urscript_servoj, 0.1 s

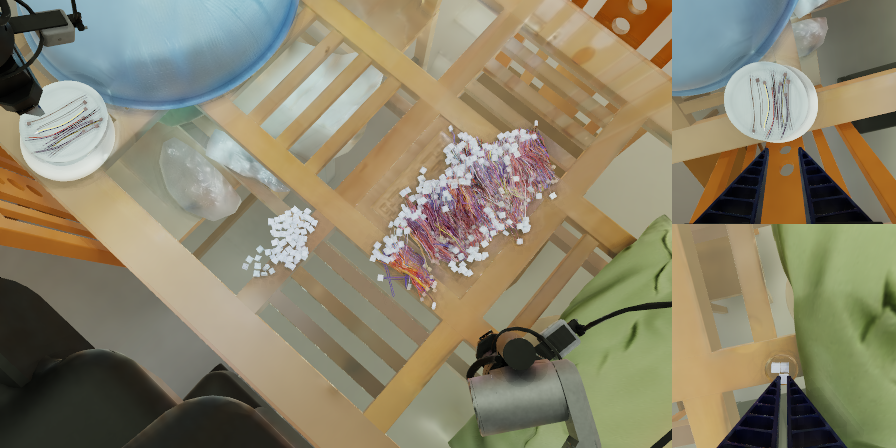R joints -39 -45 47 -103 -38 82 -23, 377 -205 17, 28 -6 -96, -20 -98 0, 8. L joints -29 120 -68 -94 125 49 128, 183 581 175, 0 0 -100, -25 -97 0, 32. Camera 200 -2 996, 17 15 -97, 67 -74 0
servoj([-0.6750, -0.7866, 0.8167, -1.7967, -0.6717, 1.4324, -0.4087]) # right
rq_move(234) # right
servoj([-0.5105, 2.1027, -1.1843, -1.6385, 2.1876, 0.8578, 2.2294]) # left
rq_move(177) # left

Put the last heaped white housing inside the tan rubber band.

servoj([-0.6804, -0.7797, 0.8184, -1.7923, -0.6706, 1.4352, -0.4070]) # right
rq_move(197) # right
rq_move(176) # left
